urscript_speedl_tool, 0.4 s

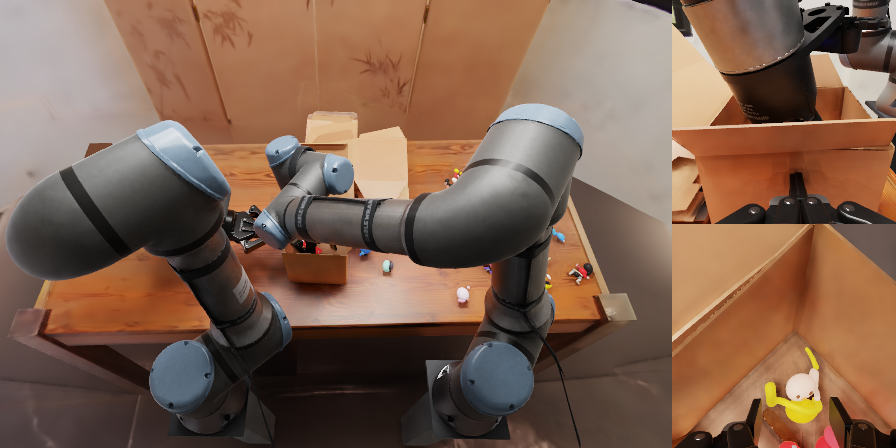R -26 928 489, 27 91 -31, -73 -2 -69, 55. L -133 866 512, 96 27 -2, -1 -4 -100, 0. Camera 983, 0 85 53, 100 0 0

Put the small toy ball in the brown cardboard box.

speedl(in_tool([0.129, -0.001, -0.260, 0.00, 0.00, 0.00]), a=5) # right
rq_move(97) # right
speedl(in_tool([0.000, 0.000, 0.000, 0.00, 0.00, 0.00]), a=5) # left
rq_move(255) # left
